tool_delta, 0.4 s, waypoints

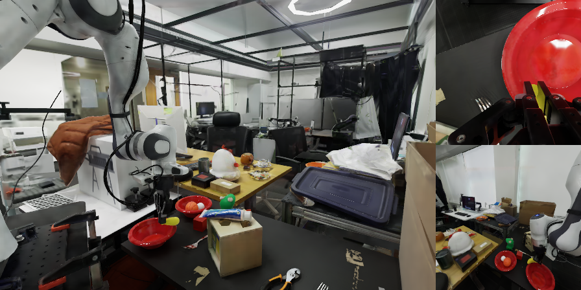R -214 414 709, -6 98 -21, -57 14 81, 11. Camera 519, 0 19 98, 100 2 0

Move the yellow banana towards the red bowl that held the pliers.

R541515512502518481489
